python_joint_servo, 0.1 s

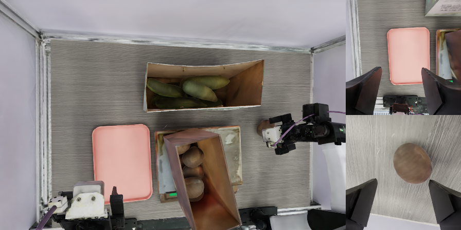R joints -7 119 102 -81 -14 -107, 374 -344 85, -11 26 -96, 98 17 -7, 83. L joints -6 86 128 -89 -3 -4, 285 289 380, 66 0 -75, 0 -100 0, 65. Camera 455 204 852, -1 -17 -99, 0 -99 17
right.servo_j([-0.126, 2.084, 1.782, -1.416, -0.236, -1.870])
right.gripper.move(0.083)
left.servo_j([-0.097, 1.508, 2.227, -1.560, -0.057, -0.061])
left.gripper.move(0.065)

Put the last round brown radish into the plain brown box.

right.servo_j([-0.117, 2.090, 1.686, -1.259, -0.237, -1.852])
right.gripper.move(0.084)
